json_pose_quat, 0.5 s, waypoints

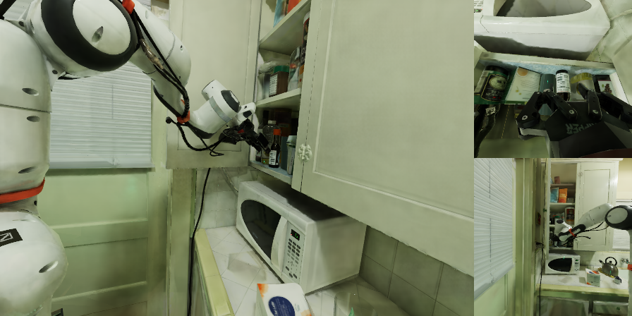R 722 90 438, 71 -26 -66, 34 94 -1, 66. Camera 53 -404 503, 71 69 -13, 70 -71 7
{"arm": {"position": [0.722, 0.090, 0.438], "rotation": [0.406, 0.155, 0.898, -0.075], "gripper": 0.066}}

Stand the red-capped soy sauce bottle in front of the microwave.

{"arm": {"position": [0.783, 0.072, 0.434], "rotation": [0.415, 0.187, 0.886, -0.087]}}
